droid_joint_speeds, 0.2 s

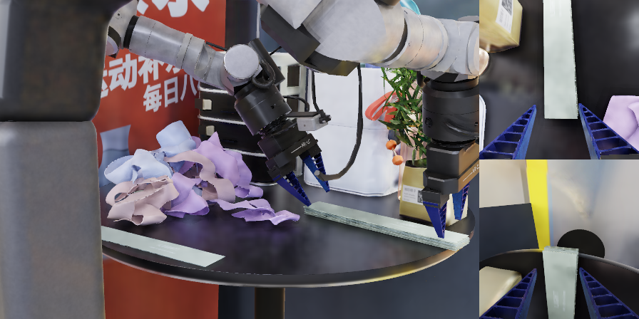R joints -37 -41 13 -61 -47 69 0, 470 -374 37, 26 -1 -97, -97 -1 -26, 60. L joints -64 11 -60 -43 75 38 150, 469 -111 37, 22 -57 -79, -97 -1 -26, 60. Camera -421 -762 329, 71 68 -20, 69 -72 0

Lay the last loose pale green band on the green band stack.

[0.04, -0.06, -0.03, -0.14, -0.07, 0.09, 0.02, 0.40, 0.03, 0.17, -0.06, -0.35, -0.12, 0.03, -0.26, 0.40]
